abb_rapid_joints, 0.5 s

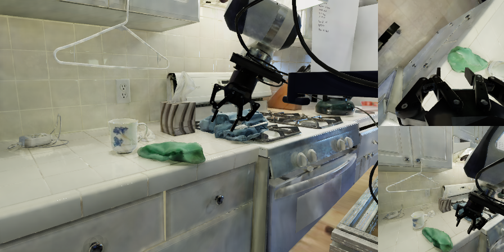R joints 37 -5 -25 -157 63 159 4, 418 115 107, 19 41 -89, 72 56 42, 57. Camera -28 669 249, 71 -67 -20, -69 -73 0
MoveAbsJ [36.9,-5.0,-24.7,-156.6,62.6,159.2,4.1], vmax, fine, tool0;
g_MoveTo 56.8;

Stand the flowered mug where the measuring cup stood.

MoveAbsJ [36.7,9.1,-19.6,-130.8,38.3,150.0,57.6], vmax, fine, tool0;
g_MoveTo 56.1;
